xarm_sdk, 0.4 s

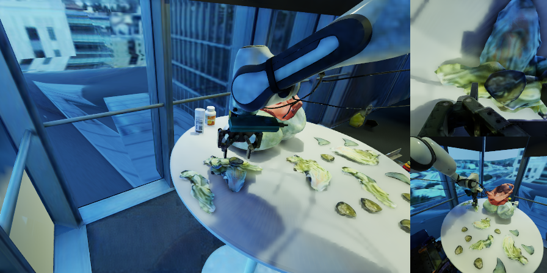R 724 154 62, 1 -1 -100, 47 88 0, 76. Camera 312 557 444, 73 -48 -48, -53 -85 5
arm.set_servo_cartesian([723.7, 154.4, 61.6, 180.0, 0.7, 151.9])
arm.set_gripper_position(736)

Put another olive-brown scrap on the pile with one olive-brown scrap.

arm.set_servo_cartesian([650.8, 114.9, 83.7, 180.3, 0.1, 155.7])
arm.set_gripper_position(729)
